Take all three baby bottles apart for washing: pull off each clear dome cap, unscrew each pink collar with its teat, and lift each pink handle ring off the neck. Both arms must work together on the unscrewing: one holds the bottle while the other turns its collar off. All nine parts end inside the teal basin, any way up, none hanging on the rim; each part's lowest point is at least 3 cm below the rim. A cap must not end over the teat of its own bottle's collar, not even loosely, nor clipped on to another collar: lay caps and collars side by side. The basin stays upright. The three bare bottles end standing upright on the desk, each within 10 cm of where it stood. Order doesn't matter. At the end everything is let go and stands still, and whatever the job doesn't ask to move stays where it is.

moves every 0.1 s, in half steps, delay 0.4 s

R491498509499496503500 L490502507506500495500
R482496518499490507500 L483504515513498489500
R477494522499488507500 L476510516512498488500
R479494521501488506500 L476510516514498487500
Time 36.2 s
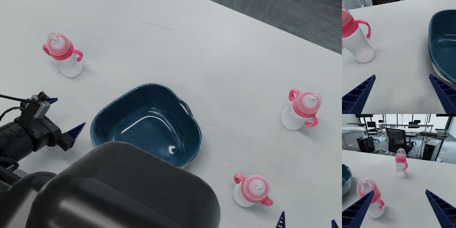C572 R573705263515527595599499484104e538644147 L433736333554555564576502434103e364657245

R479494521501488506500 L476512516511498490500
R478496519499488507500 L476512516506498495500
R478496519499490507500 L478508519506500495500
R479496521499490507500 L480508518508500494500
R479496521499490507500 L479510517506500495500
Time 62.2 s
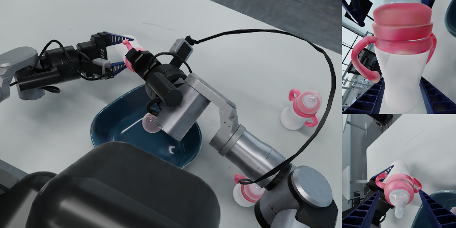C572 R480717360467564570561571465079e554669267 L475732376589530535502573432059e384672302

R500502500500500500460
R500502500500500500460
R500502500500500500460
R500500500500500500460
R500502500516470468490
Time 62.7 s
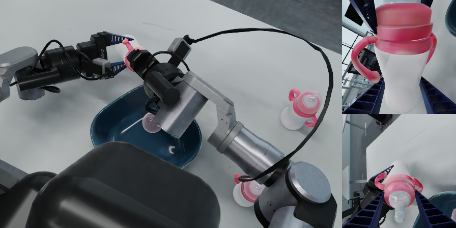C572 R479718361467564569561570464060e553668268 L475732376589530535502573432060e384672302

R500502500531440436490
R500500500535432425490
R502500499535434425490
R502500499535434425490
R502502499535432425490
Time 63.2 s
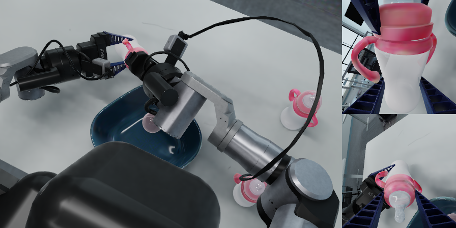C572 R479718361466564569577561481060e553664270 L474733376589530535502573432059e384672302

R503502501535432425490e488456517
R503502501535432425490e487462515
R505496496524454448490
R508492489516472468490
R513482481513476472490
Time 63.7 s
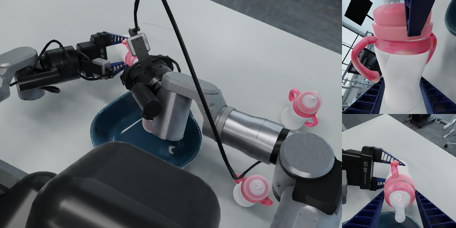C572 R478718361466564569587494548060e552649277 L474733376589530535502573432059e384672302

R517474472511476472490
R512482483508486485490
R504496494
R498502496
hold
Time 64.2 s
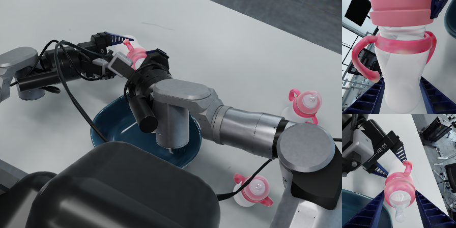C572 R480716357466564569554453570060e552641279 L475732375589529535502573432059e384672302

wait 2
R505500487496504500490
R508500476494506501490
R506496475496504500490
R505496473496504500490
R503502474496504502490
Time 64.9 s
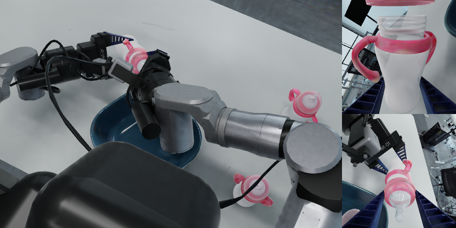C572 R481714356467564569549449571060e554638278 L475732375589530535502573432059e384672302

R503508474495504503490
R503512474494504501490
R503512474494504501490
R503514474494504501490
R503516474494504501490
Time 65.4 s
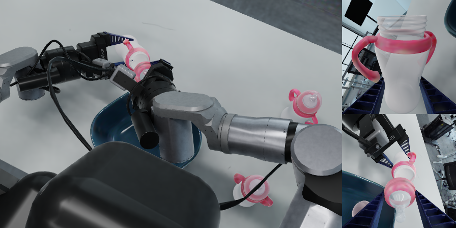C572 R483715349470567568553453571060e556637277 L475732375589530535502573432059e384672302

R503518474494504501490
R503520474494504501490
R504518476494504501490
R504518476e508518494
R504518476494502501490e508520494
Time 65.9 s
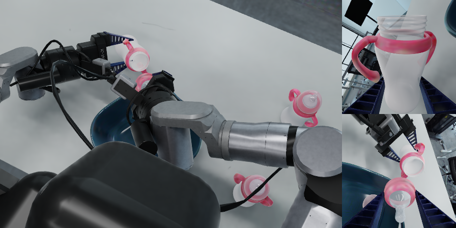C572 R484718343472570565556457571060e557639277 L475732375589530535502573432059e384672302

R501520475492504502490
R500516478494504501490
R499518476494504501490
R499520476492504502490
R499522474492504502490
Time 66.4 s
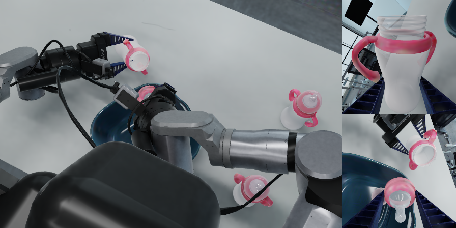C572 R485723336474574562558461571060e558642276 L475732375589530535502573432059e384672302

R499522476492504502490
R499522476492504502490
R499520476492506502490
R499520474490504503490
R498522477489504501490
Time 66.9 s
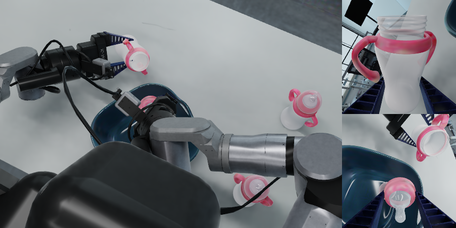C572 R486728331475577559562466571060e558645275 L475732375589530535502573432059e384672302

R500522478489506501490
R500522478487506502490
R501522479487506502490
R498520481490506503490
R497522479487508504490
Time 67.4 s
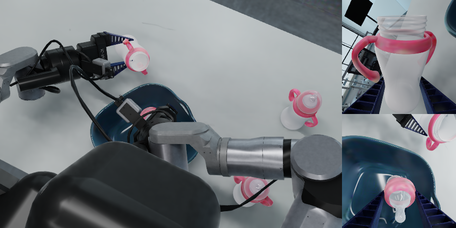C572 R486733325477582553566473570060e558647275 L475732375589530535502573432059e384672302

R499524480484508503490
R499520485484508503490
R497520484481510502490
R496520487479510503490
R497514495487506504490e495514498
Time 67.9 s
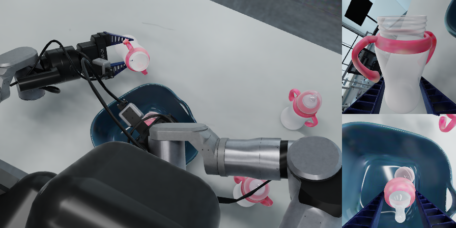C572 R487739319479587544571483568060e557649275 L475732375589530535502573432059e384672302

R499514498486508502490e495516498
R499518494479512503490
R496516497482512504490
R498508501490506503490
R495508503
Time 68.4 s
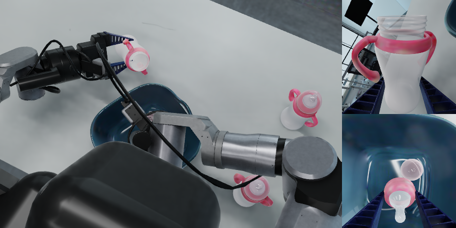C572 R487744316479593531576495564060e555651275 L475732375589530535502573432059e384672302

R495512503496500502490
R496514500
R498512501497502499490
R497512499496502500490
R497512499
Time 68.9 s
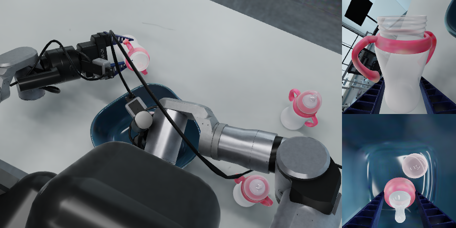C572 R486747315479595522580503560060e553653276 L475732375589530535502573432059e384672302

R499510503
R496510500498500501490
R497510499
R496510500498502501490
R497510499
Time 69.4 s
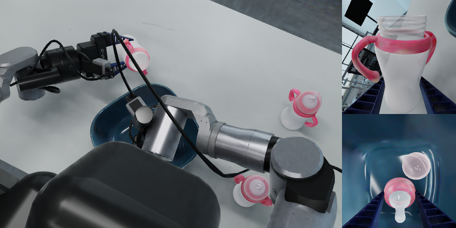C572 R486750315480596520581505558060e551655276 L475732375589530535502573432059e384672302

R497510499
R497510499
R496510502
R496508502
R498504501498498501514
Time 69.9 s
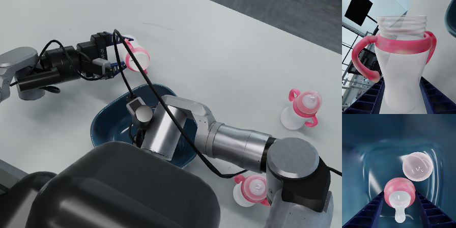C572 R486752315479596519582506557060e550656276 L475732375589530535502573432059e384672302

R497500499498498501510
R498498501500500500508
hold
hold
hold
